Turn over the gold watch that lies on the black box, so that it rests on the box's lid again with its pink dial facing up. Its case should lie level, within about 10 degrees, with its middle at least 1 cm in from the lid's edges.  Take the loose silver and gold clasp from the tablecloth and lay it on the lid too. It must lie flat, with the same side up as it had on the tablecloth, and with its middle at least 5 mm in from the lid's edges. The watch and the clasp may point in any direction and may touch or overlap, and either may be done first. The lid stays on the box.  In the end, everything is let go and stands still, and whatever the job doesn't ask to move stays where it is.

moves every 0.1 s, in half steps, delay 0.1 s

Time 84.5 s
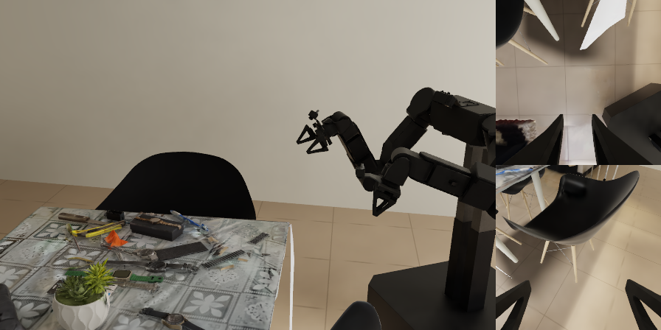C520 R547670784417552479471493596099e618706831 L587675646468594506521501598030e679648627

R503382509514498509500 L492396455494506475500
R506430496512496508500 L495436456492498485500
R508482484506494502500e487456508 L491480476495494496500
R508520488504496495500e499488504 L501516490
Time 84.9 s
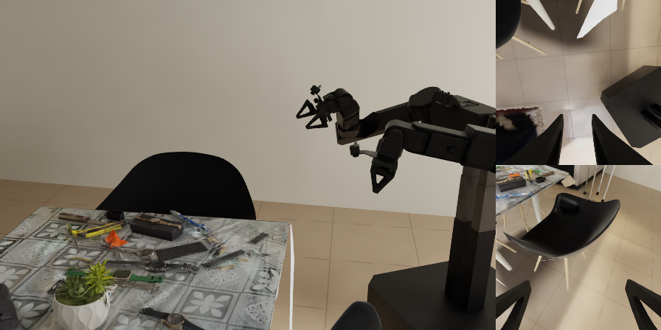C520 R546650787415549482472487595099e602669857 L586658642479598507526499596030e674619630

R505506497 L502510494
R504494501 L500504494
R504494499 L500502494
L500502494
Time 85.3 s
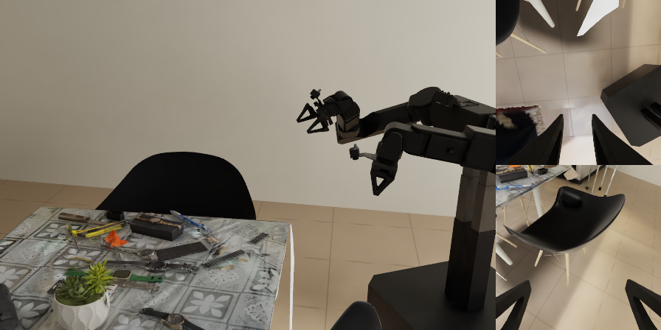C520 R547652786416551482471486595099e602668857 L586659641480598507526499597030e674619630

hold
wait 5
B505499499
B510499499
B515498498
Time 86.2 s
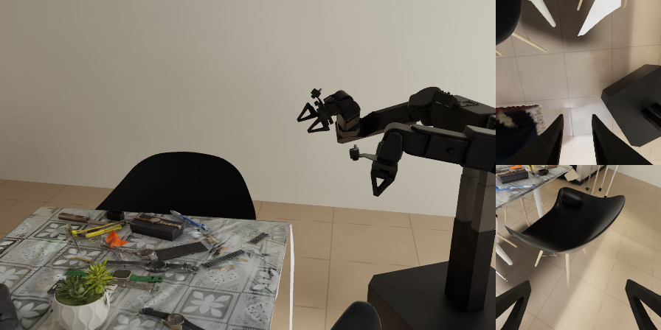C520 R547652786416551482471486594099e601667857 L586660641481598506525499597030e673619630

B518497497
B519497497
B520496497
B520496497
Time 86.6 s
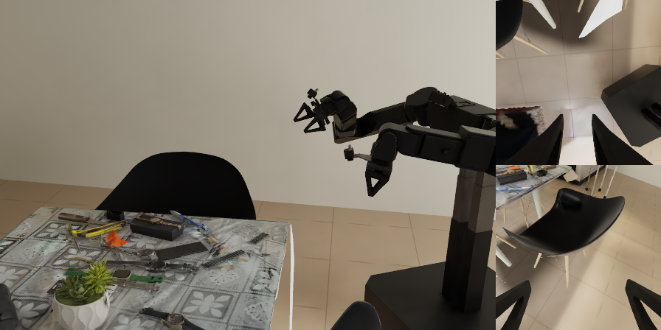C520 R543652785416551482471486595099e598667857 L581660640481598506526499597030e669619630

B520496497
B520496497
B520496496
B520496497
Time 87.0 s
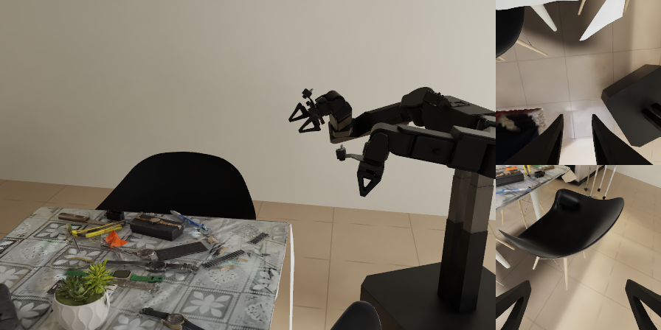C520 R538652786416551482472486595099e594667857 L576660640481598506526499596030e664619629

B519496497
B519496497
B519496497
B520496496
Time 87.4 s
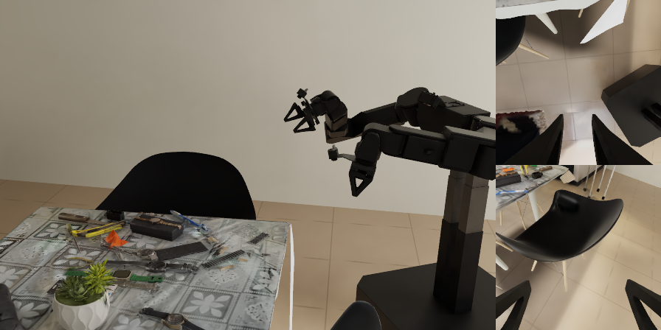C520 R534652786415551483472486595099e590667857 L570660640481598506527499596030e658619629

B520496496
B520496497
B520496497
B520496497
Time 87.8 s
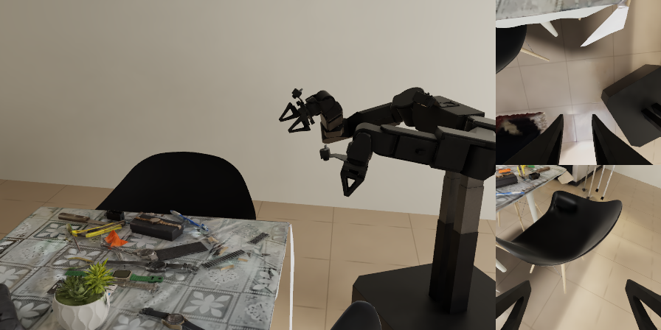C520 R529652786415551484473486595099e586667857 L564660640481598506528499596030e652619628

B520496497
B520496497
B520496497
B520496496
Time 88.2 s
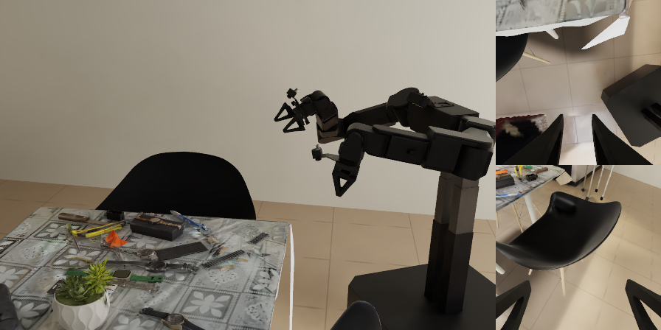C520 R524652787415551484473486595099e581667857 L559660640481598507528499596030e646619628

B520496496
B520496496
B520496497
B519496497
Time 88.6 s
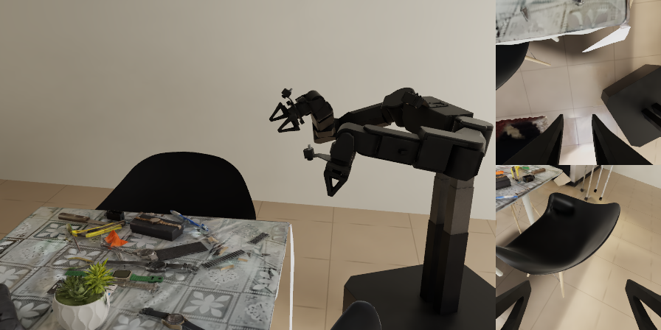C520 R520652787415551485474486596099e577667857 L553660641481598507529499596030e641619627

B519496497
B519496497
B520496497
B520496497
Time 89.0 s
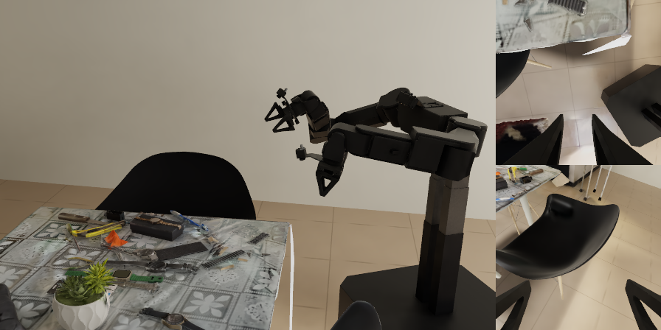C520 R515652788415551485475486596099e573667857 L547660641481598507530499596030e635619627

B520496497
B520496496
B520496496
B520496496
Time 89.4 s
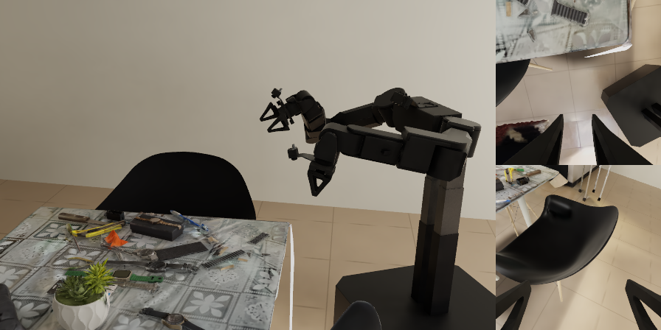C520 R510652788415551486475486596099e569667857 L542660641481598507530499595030e629619627

B520496497
B520496497
B520496497
B520496497
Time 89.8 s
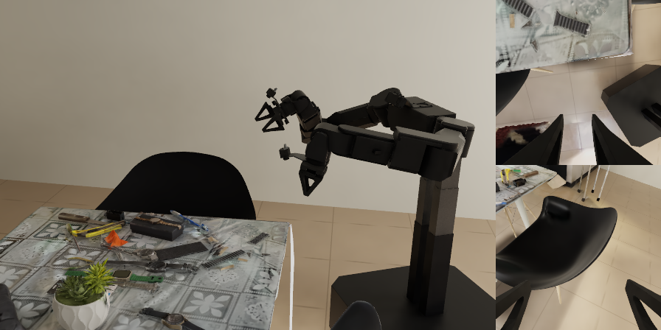C520 R506652789415551486476486596099e564667857 L536660641481598507531499595030e623619626

B520496497
B520496497
B520496497
B520496496
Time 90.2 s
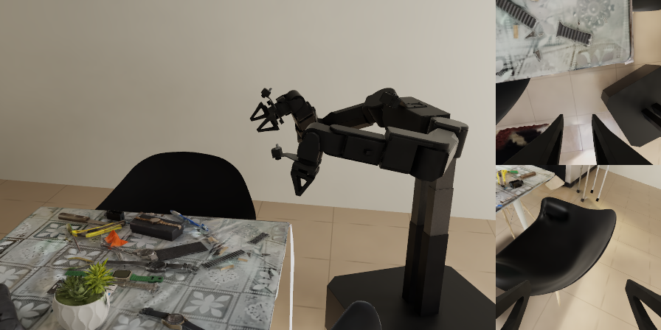C520 R501652789415551487477486596099e560667857 L530660642481598507531499595030e618619626

B519496496
B519496496
B519496497
B520496497
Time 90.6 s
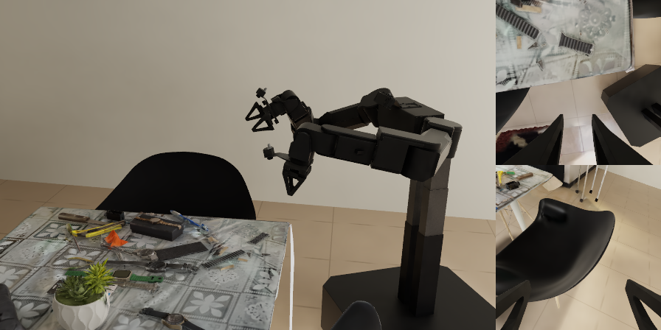C520 R496652790415551487477486596099e556667858 L525660642481598507532499595030e612619626

B520496497
B520496497
B520496497
B520496497
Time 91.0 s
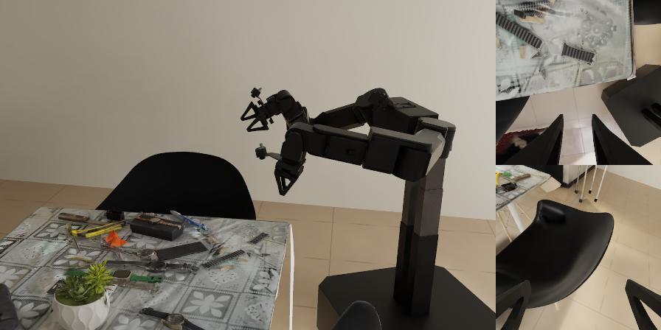C520 R492652790415551488478486596099e552667858 L519660643481598507533499594030e606619626

B520496496
B520496496
B520496496
B520496497
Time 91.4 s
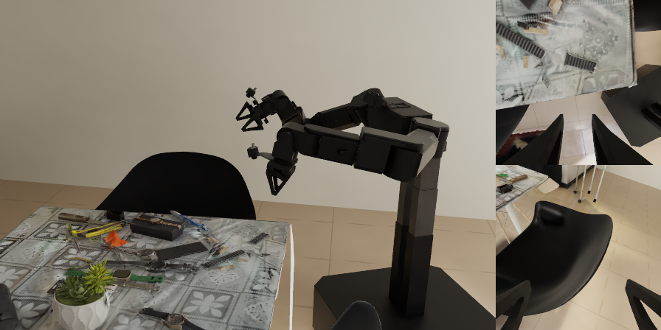C520 R487652791414551489479486597099e547667858 L513660643481598508533499594030e600619626

B520496497
B520496497
B520496497
B520496497
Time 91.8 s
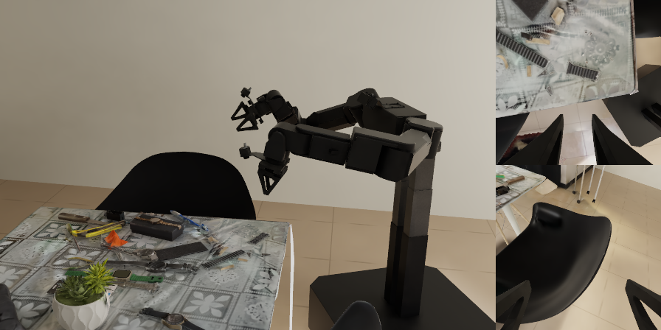C520 R482652792414551489479486597099e543667858 L508660644481598508534499594030e595619626

B520496497
B520496497
B520496496
B519496496
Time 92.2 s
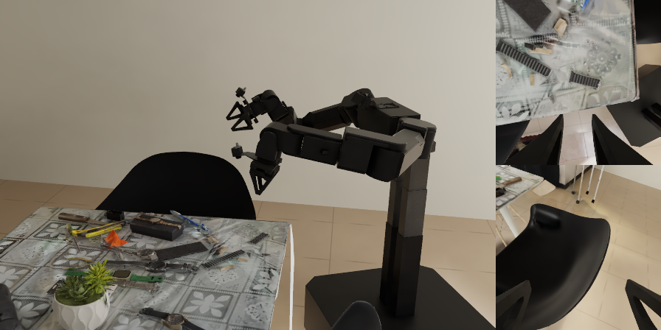C520 R478652792414551490480486597099e539667858 L502660644481598508535499594030e589619626

B519496496
B519496497
B520496497
B520496497
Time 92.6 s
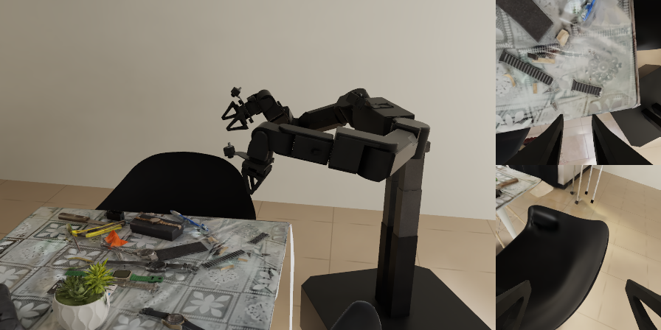C520 R473652793414551490480486597099e535667859 L496660645481598508535499594030e583619626

B520496497
B520496497
B520496497
B520496496
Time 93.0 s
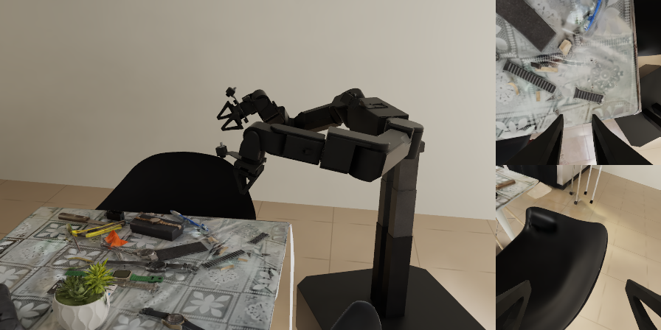C520 R468652794414551491481486597099e531667859 L491660645481598508536499593030e577619626

B520496497
B520496497
B520496497
B520496496
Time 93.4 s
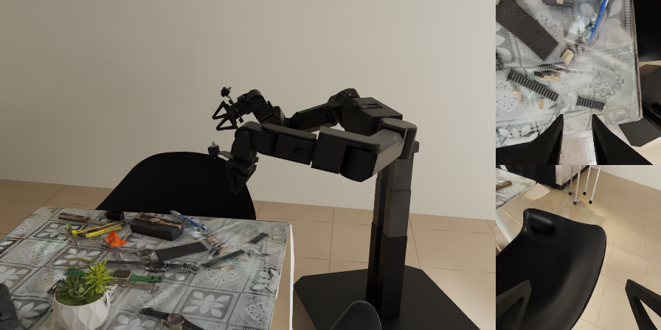C520 R464652795414551491482486597099e526667860 L485660646481598508536499593030e572619626

B520496496
B520496497
B520496497
B520496497
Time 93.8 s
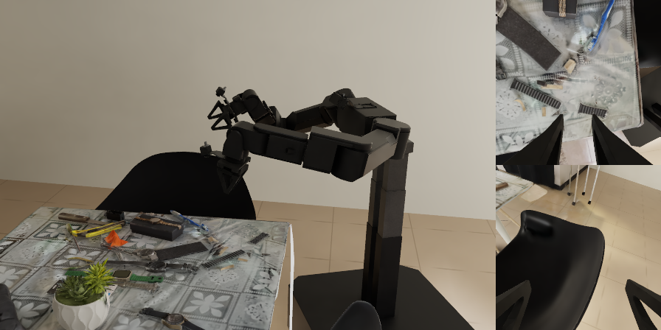C520 R459652796414551492482486597099e522667860 L480660647481598508537499593030e566619626

B520496497
B520496497
B520496496
B520496496
